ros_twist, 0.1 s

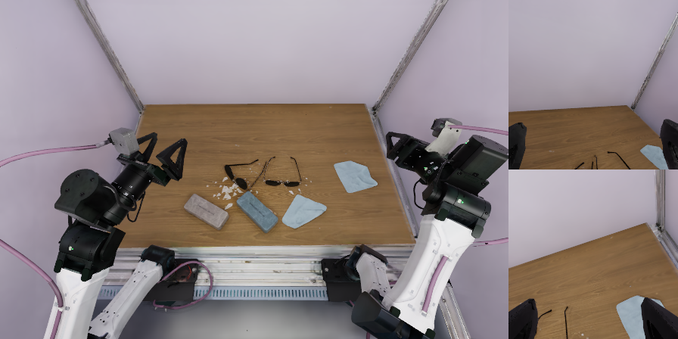R 260 -361 375, 93 6 -35, -7 -94 -34, 71. L 209 213 438, 90 -44 3, -43 -85 30, 91. Camera -113 15 852, 51 1 -86, 0 -100 0

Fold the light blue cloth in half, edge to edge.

right_twist: {linear: {x: 0.112, y: -0.095, z: -0.188}, angular: {x: -0.30, y: 0.76, z: 0.29}}
right_gripper: {position: 0.057}
left_twist: {linear: {x: 0.000, y: 0.000, z: 0.000}, angular: {x: 0.00, y: 0.00, z: 0.00}}
left_gripper: {position: 0.091}
